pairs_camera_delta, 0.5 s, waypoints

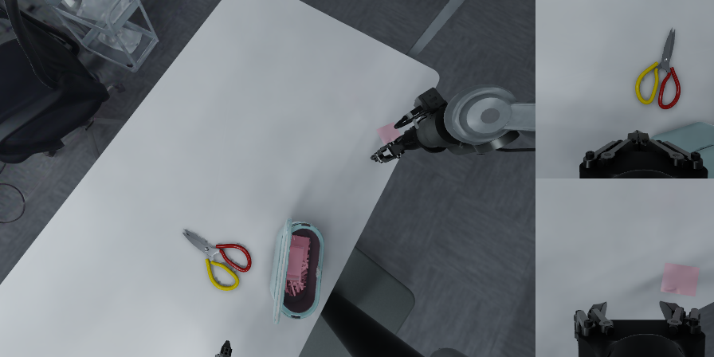R 318 -77 739, -10 10 99, 83 -54 14, 77. L -79 324 525, 1 -6 100, 35 -94 -6, 0. Camera 762, 2 -21 -98

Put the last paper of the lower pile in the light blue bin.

R: position x=+54 y=-62 z=+54 rotation rx=+0.6 ry=+1.9 rz=+10.5 grip=+1 | L: position x=+0 y=+0 z=+0
